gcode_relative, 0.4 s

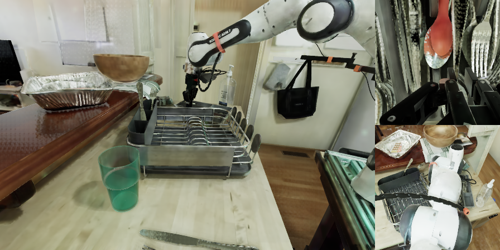R 745 -216 69, 7 0 -100, 7 100 0, 16. Camera 397 638 374, 35 -84 -42, -92 -40 4

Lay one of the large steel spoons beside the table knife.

G91 G1 X0.4 Y-0.1 Z-9.8
